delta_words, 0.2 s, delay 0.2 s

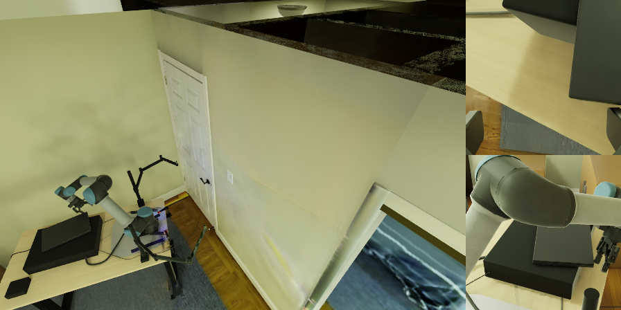R -1329 1666 1278, 52 85 -3, -67 39 -64, 85. Camera 1686, 0 63 78, 100 0 0

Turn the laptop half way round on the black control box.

R right 22 up 3 near 19 cw 4 open 1
